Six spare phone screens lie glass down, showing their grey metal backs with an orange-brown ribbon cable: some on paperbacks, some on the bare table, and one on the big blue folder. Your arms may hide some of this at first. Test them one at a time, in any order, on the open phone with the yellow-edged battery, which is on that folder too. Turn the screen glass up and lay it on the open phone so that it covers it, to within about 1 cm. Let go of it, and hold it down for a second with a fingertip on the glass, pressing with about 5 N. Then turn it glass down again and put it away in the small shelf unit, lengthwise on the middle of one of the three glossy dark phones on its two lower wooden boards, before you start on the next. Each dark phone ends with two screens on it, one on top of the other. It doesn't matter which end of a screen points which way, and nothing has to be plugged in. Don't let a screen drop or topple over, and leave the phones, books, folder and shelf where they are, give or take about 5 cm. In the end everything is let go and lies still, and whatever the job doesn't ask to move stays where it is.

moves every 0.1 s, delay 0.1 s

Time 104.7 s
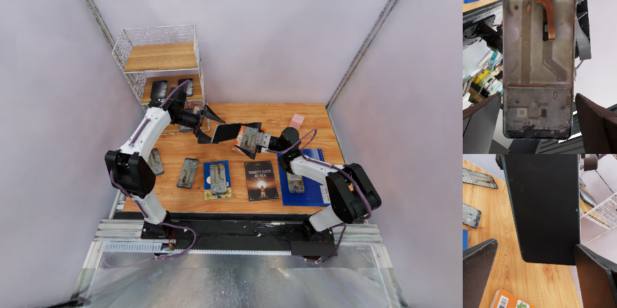C560 R502651360403491521521438576083 L488641356592540496536422551076

R493488506508501502500 L502502498
R493488504509501502500 L502501497
R494487504514504503500 L502501496
R494487505519506503500 L502500496
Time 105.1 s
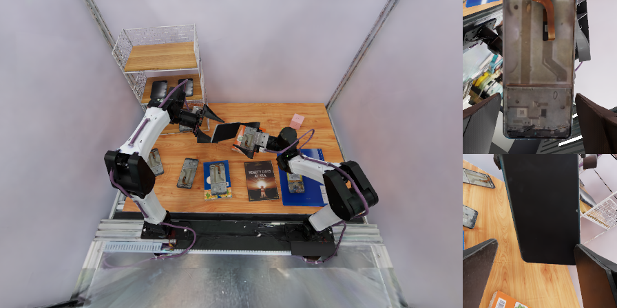C560 R501652361403491522523437575083 L487642357591541498536422551076

R495490504522508504500 L502501496
R497494504523509504500 L502500497
R499495504520508503500 L502500497
R500494503518508503500 L502499498
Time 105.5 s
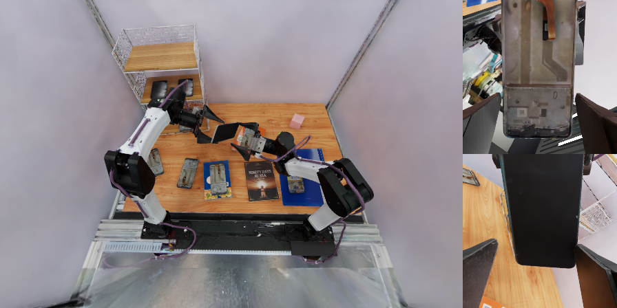C560 R499652362404485526528428564083 L487642356591541497536422551076

R501493503514506502500 L502499498
R501493502511504502500 L502499499
R500493502508503501500
R500492502507502501500
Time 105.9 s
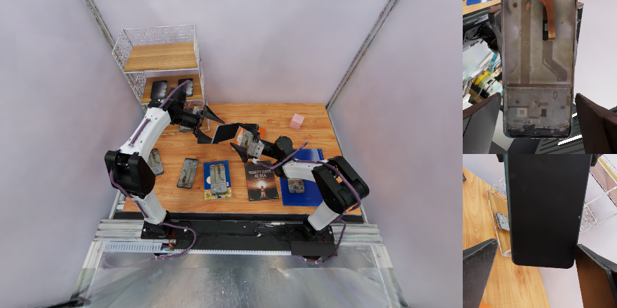C560 R499653362406482528532423556083 L487642356591541497536422551076

R500493501506502501500
R500493501505501501500
R500494501505501500500
R500496501503501500500
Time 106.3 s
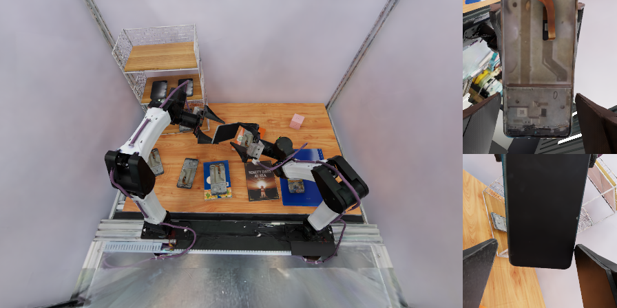C560 R499652362406480529533422553083 L488642356592540496536422551076

R500496501
R500497501
R500497501
R500497501
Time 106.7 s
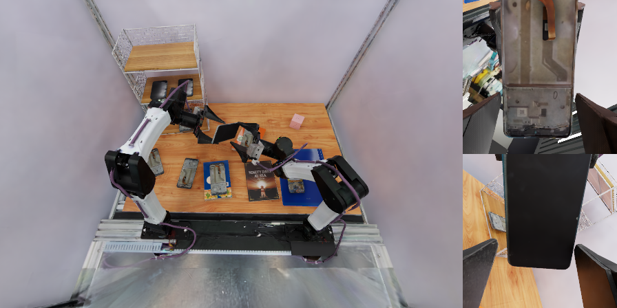C560 R499652362406480529533421552083 L488642356592540496536422551076

R500497500
R500497500
R500497500
R500497500
R500497500
R500498500
R500497500
R500498500
R500498500
R500498500
R500498500
R500498500
R500498500
R500498500
R500498500
R500498500
R500498500
R500498500
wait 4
R501496499501499501500
R502494498
R506493496502499501500
R509492495
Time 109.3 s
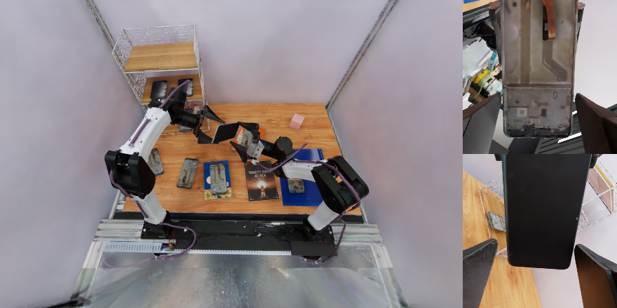C560 R499651362406480529533421551083 L488641356592540496536422551076

R514494491
R517500488 L499501502
R520513483494497497500 L498501502
R521525478488495495500 L498501502
